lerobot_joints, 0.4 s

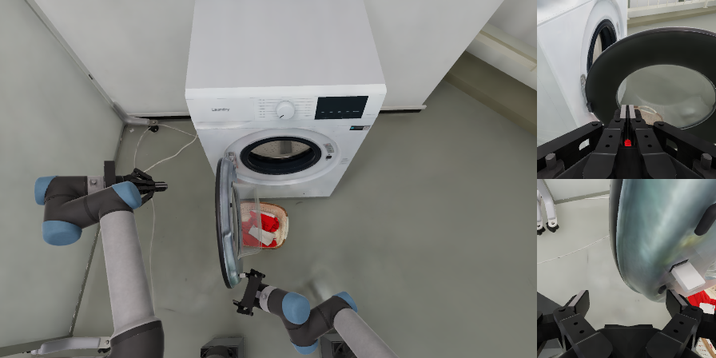R joints -155 -91 147 -180 -61 -35, 267 159 416, 24 65 -73, 94 -35 0, 85. L joints -158 -74 78 -82 -149 104, 567 390 673, 22 -84 -50, -97 -25 0, 1. Camera 224 58 1468, 41 -1 -91, -4 -100 0
{"right_j1.pos": -154.5, "right_j2.pos": -90.6, "right_j3.pos": 146.8, "right_j4.pos": -180.4, "right_j5.pos": -61.1, "right_j6.pos": -35.1, "right_grip.pos": 100, "left_j1.pos": -158.3, "left_j2.pos": -74.1, "left_j3.pos": 78.5, "left_j4.pos": -82.4, "left_j5.pos": -149.2, "left_j6.pos": 103.8, "left_grip.pos": 1}

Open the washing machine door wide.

{"right_j1.pos": -150.0, "right_j2.pos": -87.2, "right_j3.pos": 144.1, "right_j4.pos": -183.7, "right_j5.pos": -64.2, "right_j6.pos": -30.6, "right_grip.pos": 100, "left_j1.pos": -158.3, "left_j2.pos": -74.1, "left_j3.pos": 78.5, "left_j4.pos": -82.4, "left_j5.pos": -149.2, "left_j6.pos": 103.8, "left_grip.pos": 0}
